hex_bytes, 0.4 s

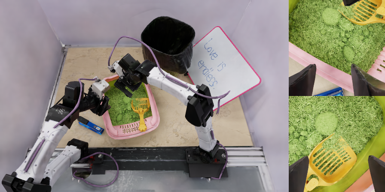R -67 783 475, -38 87 32, 53 -8 84, 78. L -184 751 374, 56 61 56, 72 -1 -70, 51. Camera 946, 0 88 48, 100 0 0

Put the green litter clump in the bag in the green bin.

7A17E89438AF7FC7AF2287F57FB80B7F47F88136FC
